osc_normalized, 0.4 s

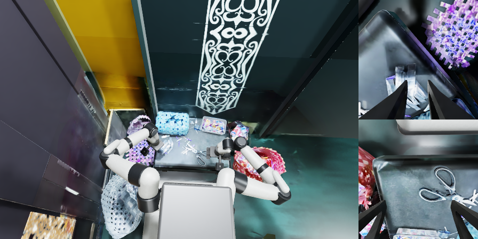R 300 -177 139, -3 3 -100, 0 100 3, 89. L 373 206 65, 1 1 -100, 62 78 1, 27. Camera -149 21 1340, 51 3 -86, 6 -100 0

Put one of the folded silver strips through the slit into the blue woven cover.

[0.000, 0.000, 0.000, 0.000, 0.000, 0.000, -0.98, 0.020, -0.005, -0.161, -0.009, -0.003, -0.071, 0.40]
